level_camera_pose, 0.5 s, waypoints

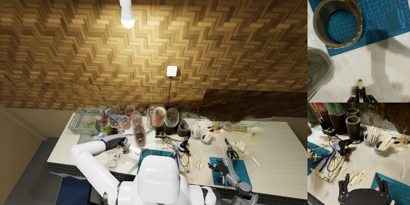R 466 1067 293, -29 59 75, 94 4 33, 70. L -233 1224 434, 4 100 4, -40 5 -92, 8. Camera 1240, 0 77 64, 100 0 0
R616767323471559575594504533070 L442806358504600504460505408008

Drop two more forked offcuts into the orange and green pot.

L441799358504600504460505409000
